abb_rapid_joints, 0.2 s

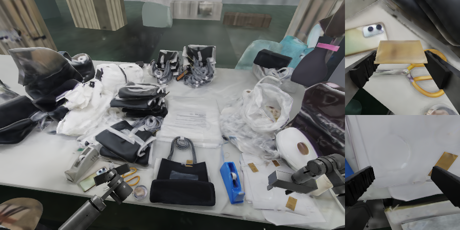R joints 91 -49 -82 -98 32 97 28, 423 -553 98, 13 0 -99, -24 -97 -3, 83. L joints 78 100 -71 -75 42 80 -68, 529 327 81, 49 25 -83, 46 -89 1, 65. Torso joints 170. Base. Camera 60 -2 966, 73 0 -68, 0 -100 0
T_ROB_R: MoveAbsJ [91.1,-48.7,-81.7,-97.6,32.4,97.1,28.1], vmax, fine, tool0;
T_ROB_R: g_MoveTo 82.7;
T_ROB_L: MoveAbsJ [78.2,100.2,-71.0,-74.8,41.8,79.5,-67.6], vmax, fine, tool0;
T_ROB_L: g_MoveTo 65.3;
Set_torso [169.9];
Set_base [0.0,0.0,0.0];

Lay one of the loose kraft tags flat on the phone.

T_ROB_R: MoveAbsJ [89.9,-48.9,-76.8,-92.5,31.7,97.7,34.1], vmax, fine, tool0;
T_ROB_R: g_MoveTo 83.5;
T_ROB_L: MoveAbsJ [75.0,98.3,-74.8,-70.9,39.9,81.9,-73.5], vmax, fine, tool0;
T_ROB_L: g_MoveTo 54.3;
